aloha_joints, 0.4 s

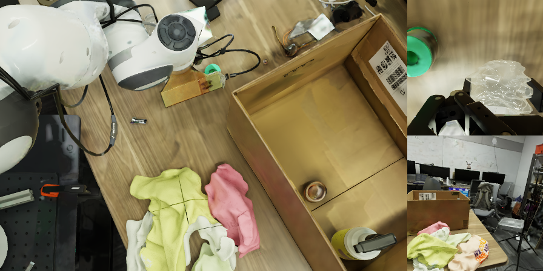R joints 40 42 4 -114 20 158 -87, 420 443 34, -8 19 -98, -94 -35 1, 65. Camera 494 0 1089, 0 25 -97, 100 -1 0
[0.703, 0.728, 0.071, -1.986, 0.353, 2.751, -1.510, 0.77]

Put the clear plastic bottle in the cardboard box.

[0.742, 0.501, 0.081, -2.194, 0.366, 2.754, -1.459, 0.30]
